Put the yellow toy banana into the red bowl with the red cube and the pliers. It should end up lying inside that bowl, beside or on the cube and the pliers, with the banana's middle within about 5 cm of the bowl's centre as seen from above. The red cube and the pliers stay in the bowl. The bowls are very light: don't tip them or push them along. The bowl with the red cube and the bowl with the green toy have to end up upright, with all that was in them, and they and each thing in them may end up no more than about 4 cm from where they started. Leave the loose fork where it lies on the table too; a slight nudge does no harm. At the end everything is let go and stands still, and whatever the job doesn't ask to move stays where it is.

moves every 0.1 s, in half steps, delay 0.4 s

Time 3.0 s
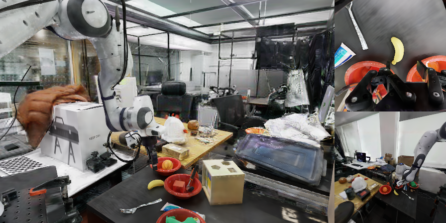C512 R484615462512599504469499595059e437464395

R504502502
hold
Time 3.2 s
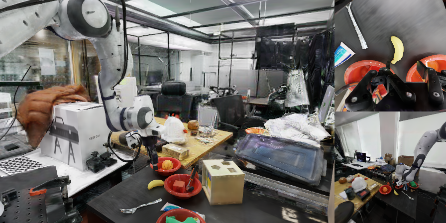C512 R484615462512599504469499595059e437464395

hold
hold
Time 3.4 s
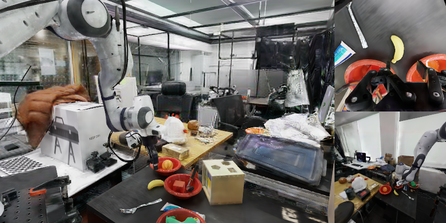C512 R485615462513599504469500595059e437464395

hold
hold
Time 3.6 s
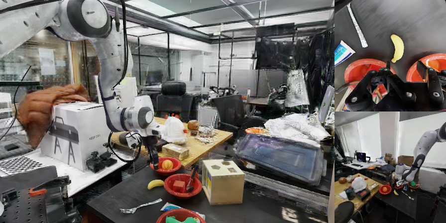C512 R485615462513599504469500595059e437465396

R502514502499498506500
R504528504497494510500
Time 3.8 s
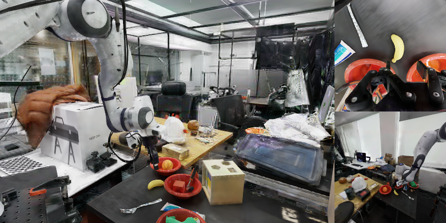C512 R485615462514599504469500595059e437465396

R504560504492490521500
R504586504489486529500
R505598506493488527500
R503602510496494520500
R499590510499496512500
